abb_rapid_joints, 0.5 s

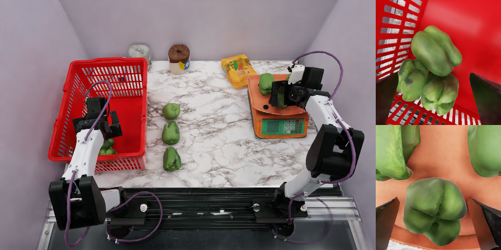R joints -13 95 69 -21 -13 -14, 428 -366 140, 69 9 -71, 12 -99 0, 103. L joints 8 69 48 -37 -19 -7, 258 396 124, 44 39 -81, 40 -89 -22, 103. Camera -159 45 959, 49 0 -87, 0 -100 0
T_ROB_R: MoveAbsJ [-12.7,95.2,69.5,-21.0,-13.4,-14.0], vmax, fine, tool0;
T_ROB_R: g_MoveTo 103.2;
T_ROB_L: MoveAbsJ [8.3,69.2,47.5,-37.1,-18.9,-6.8], vmax, fine, tool0;
T_ROB_L: g_MoveTo 103.3;

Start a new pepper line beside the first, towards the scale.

T_ROB_R: MoveAbsJ [-12.7,95.9,68.2,-20.2,-13.3,-14.0], vmax, fine, tool0;
T_ROB_R: g_MoveTo 103.6;
T_ROB_L: g_MoveTo 103.6;
